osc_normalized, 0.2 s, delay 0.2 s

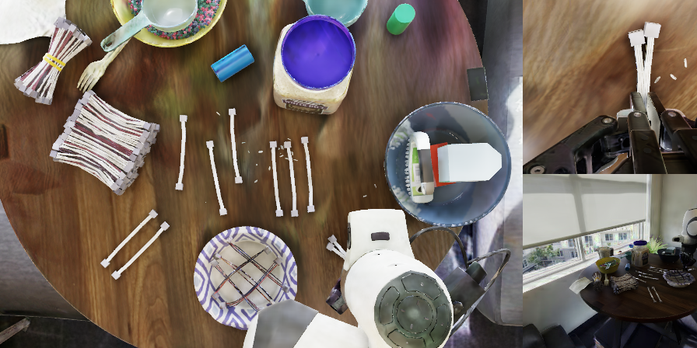R 518 -182 13, 0 0 -100, -74 67 0, 8. Camera 614 -64 852, 5 3 -100, 0 -100 -3

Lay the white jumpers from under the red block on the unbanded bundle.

[0.002, -0.002, 0.128, 0.000, 0.000, 0.000, 0.99]
